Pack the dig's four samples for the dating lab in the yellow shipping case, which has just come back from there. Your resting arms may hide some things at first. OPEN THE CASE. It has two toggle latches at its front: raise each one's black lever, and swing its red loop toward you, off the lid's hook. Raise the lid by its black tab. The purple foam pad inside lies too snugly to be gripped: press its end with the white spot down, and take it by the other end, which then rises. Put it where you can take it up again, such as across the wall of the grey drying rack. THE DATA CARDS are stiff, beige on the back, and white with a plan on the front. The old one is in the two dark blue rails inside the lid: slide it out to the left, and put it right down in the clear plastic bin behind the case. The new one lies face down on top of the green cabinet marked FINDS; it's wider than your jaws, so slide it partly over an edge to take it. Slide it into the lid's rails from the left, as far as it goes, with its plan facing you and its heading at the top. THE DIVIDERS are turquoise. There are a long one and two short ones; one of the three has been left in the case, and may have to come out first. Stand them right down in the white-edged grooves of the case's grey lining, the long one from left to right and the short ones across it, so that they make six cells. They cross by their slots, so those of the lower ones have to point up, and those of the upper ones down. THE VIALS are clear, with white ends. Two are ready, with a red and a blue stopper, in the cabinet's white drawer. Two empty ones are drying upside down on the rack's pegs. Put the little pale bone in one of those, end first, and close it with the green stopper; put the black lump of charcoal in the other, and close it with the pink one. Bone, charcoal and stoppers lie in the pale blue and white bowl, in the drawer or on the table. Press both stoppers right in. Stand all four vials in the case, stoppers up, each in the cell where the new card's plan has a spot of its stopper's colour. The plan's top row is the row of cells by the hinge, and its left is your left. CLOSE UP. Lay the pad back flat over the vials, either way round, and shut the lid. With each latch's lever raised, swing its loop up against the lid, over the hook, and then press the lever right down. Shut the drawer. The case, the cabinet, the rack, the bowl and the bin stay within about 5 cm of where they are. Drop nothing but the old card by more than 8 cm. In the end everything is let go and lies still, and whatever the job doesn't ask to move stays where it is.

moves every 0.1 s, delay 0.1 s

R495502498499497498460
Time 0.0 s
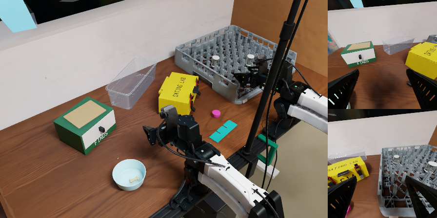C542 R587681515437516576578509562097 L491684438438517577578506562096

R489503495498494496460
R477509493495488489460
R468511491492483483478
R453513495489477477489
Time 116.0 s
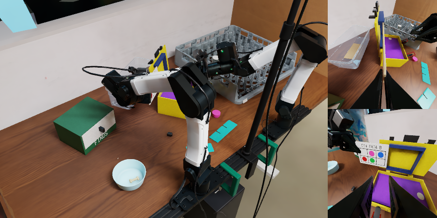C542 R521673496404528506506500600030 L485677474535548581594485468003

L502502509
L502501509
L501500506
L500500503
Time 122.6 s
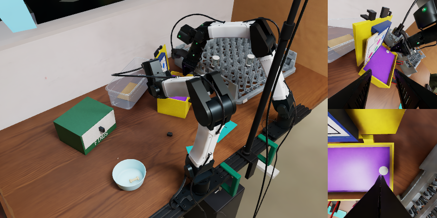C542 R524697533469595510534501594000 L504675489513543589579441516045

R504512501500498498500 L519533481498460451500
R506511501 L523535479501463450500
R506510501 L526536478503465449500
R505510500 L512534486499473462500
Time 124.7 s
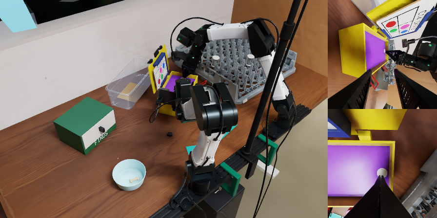C542 R525700533471595510532500595000 L517687486496535594512407535045

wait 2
R498504503
R496509505
R497514505500501499500
R499516502499500498500
R500516500498500497500
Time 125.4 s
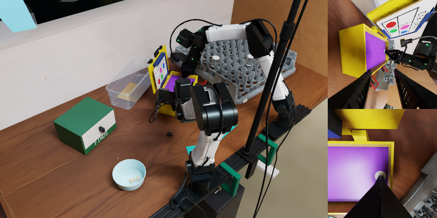C542 R524703535471595510533500594000 L517687486496535594513407535045

R500517499498500497500
R500514499498500498500
R500512498
R500511498 L499502506
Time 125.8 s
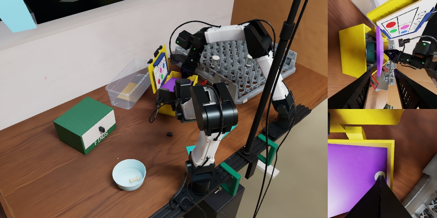C542 R524705535472595510533500594000 L517687486496535594513407535045

R501511497 L498504513
R501509497 L496507520
R501509497 L495503527
R501509497 L494495530503499501500
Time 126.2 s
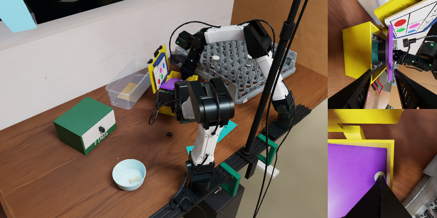C542 R524705535472596510533500594000 L516693490497538593512408538045

R501509497 L495494529503499501500
R501509498 L497492520
R501509498 L499491514
R501509498 L500491509
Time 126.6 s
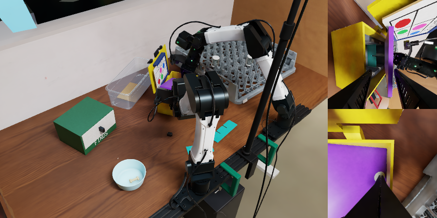C542 R524705535472596510533500594000 L515693495497537593512408537045

R501509498 L500491509
R501509498 L500491509502499501460
R501509498 L500491509502499501460
R501509497 L499492507502499501483
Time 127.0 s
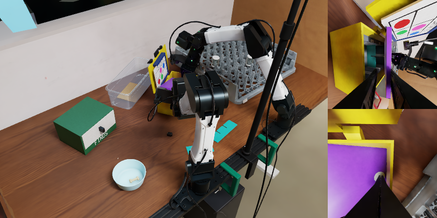C542 R524705536472595510533500594000 L515692496496535593513407536008

R501508496 L498498503
R502508496 L498498503
R501508496 L498498502
R501508496 L498498502
R501508496 L498498502
R502508496 L498498502
R501508496 L498498502
R501508496 L498498502
R501508496 L498498502
R501508496 L498498502
R501508496 L498498502
R501502496 L498498502
R501496497 L498498502
R501480498 L498498502
R500463499 L498498502
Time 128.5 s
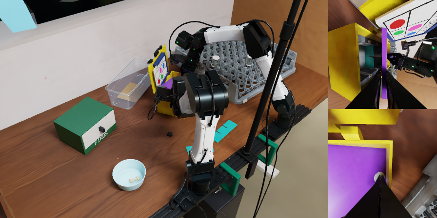C542 R525705535475596509534500594000 L514692496496536593513407536008

R505451502 L498498502
R509443507503500505500 L498498502
R522445506503499505500 L496494495501499500500
R530440506504499506500 L494491489503499500500
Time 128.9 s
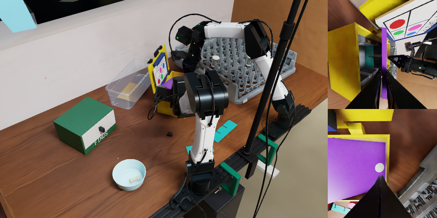C542 R531699535481598505535502594000 L514692496496536593513407536008

R524441504505498508500 L493486480505500499500
R520450499504498507500 L493482470507500498500
R511468494502497505500 L493477461513500496500
R506479492501497504500 L495475456518501494500
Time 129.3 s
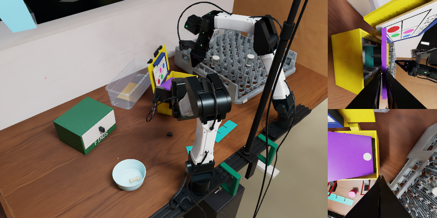C542 R537688538478597509535500593000 L513688491496531595512406532008

R504481492500497504500 L498467454517502492500
R503479493501498504500 L502459453514503492500
R502478494501498505500 L506444455514504493500
R502478494501498505500 L510438456515505494500
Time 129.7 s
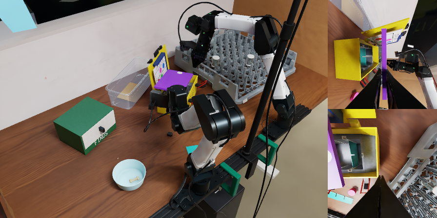C542 R537688538478597508534500594000 L508673476492513599506401513008

R502480495501499504500 L506442459516502495500
R501486497501499503500 L500444463518499495500
R500495498 L475457480517485491500
L454466494517472487500
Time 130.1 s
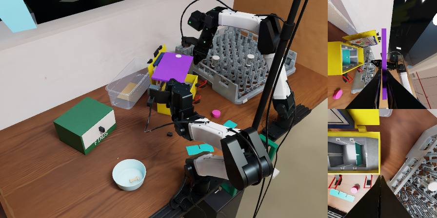C542 R538683536474596509533500594000 L507653464487493599504400493008

R500502499499497503530 L432488511510460487500
R499502500499493506530 L418505519503452489500
R498500500500484516518 L421528525495452493500
R497498498501477524500 L427540525490453497500
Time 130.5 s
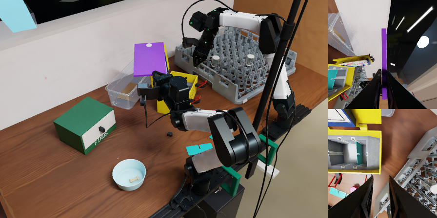C542 R538685537468594507528503596029 L484655473447494585496401491008

R501498485501467531500 L445548529488463500500
R503498472501461536500 L459551534487472502500
R505502457500458535500 L477550537489485501500
R506503449499458535500 L490547539492494499500
